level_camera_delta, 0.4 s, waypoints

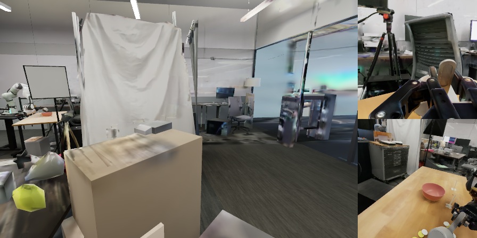R -2730 474 3422, 16 -19 97, 99 -1 -17, 20. Camera 615, 0 20 98, 100 0 0

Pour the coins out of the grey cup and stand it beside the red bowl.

R484506454500495502480
